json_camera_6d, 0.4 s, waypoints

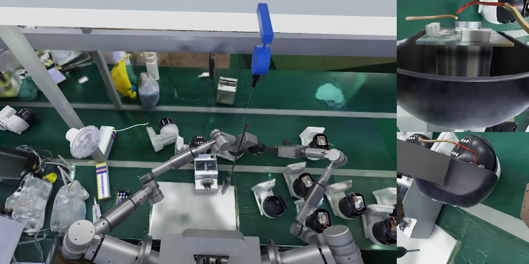R 378 86 1250, -65 -4 76, 76 -5 65, 78. L 299 83 1297, 74 24 63, 67 -33 -66, 73. Camera 1376, 1 -55 -83
{"right": {"position": [0.378, 0.086, 1.250], "rotation": [-0.015, -0.998, -0.067, 0.758, -0.055, 0.650], "gripper": 0.078}, "left": {"position": [0.299, 0.083, 1.297], "rotation": [-0.046, -0.914, 0.403, 0.672, -0.327, -0.665], "gripper": 0.073}}

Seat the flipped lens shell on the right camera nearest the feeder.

{"right": {"position": [0.382, 0.095, 1.257], "rotation": [-0.406, -0.701, -0.585, 0.562, -0.697, 0.445], "gripper": 0.078}, "left": {"position": [0.300, 0.083, 1.296], "rotation": [-0.488, -0.437, 0.756, 0.456, -0.866, -0.206], "gripper": 0.062}}
